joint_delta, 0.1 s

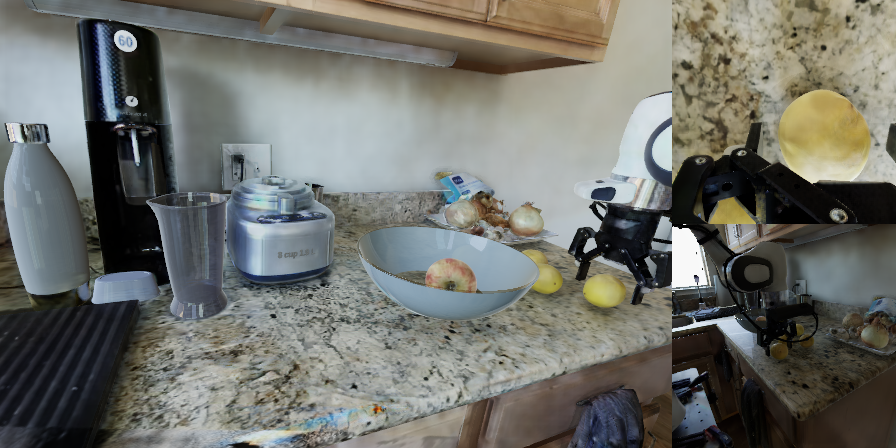R joints 9 -9 -15 -158 -5 150 -92, 387 -36 29, 0 -1 -100, -100 0 0, 88. Camera 79 658 307, 87 -38 -30, -39 -92 6

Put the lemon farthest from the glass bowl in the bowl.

R508521496504523513484500
